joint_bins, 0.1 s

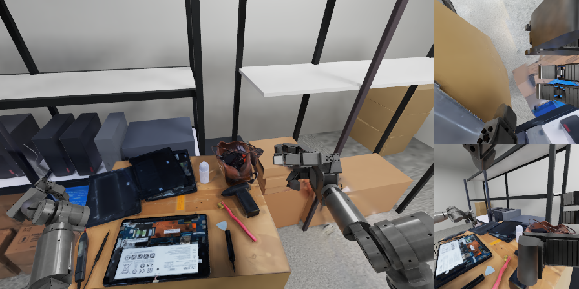R joints -87 95 -142 135 122 78 112, 502 -179 264, 30 95 1, -73 22 64, 124, tips -61 -28 152, -102 -168 146, -78 -190 142, -6 -90 64. L joints -106 -98 -119 80 -118 40 -74, 544 581 12, 35 -51 -78, 4 85 -53, 47, tips -58 82 129, -64 134 124, -43 164 129, -11 105 33. Torso joints 257. Base. Camera 54 1 646, 81 0 -58, 0 -100 0

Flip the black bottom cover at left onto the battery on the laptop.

128 128 128 128 128 128 128 255 128 128 128 128 128 128 128 128 128 128 128 128 118 131 120 118 113 138 132 98 128 128 128 128 128 128 128 128 128 128 128 128 128 128 128 128
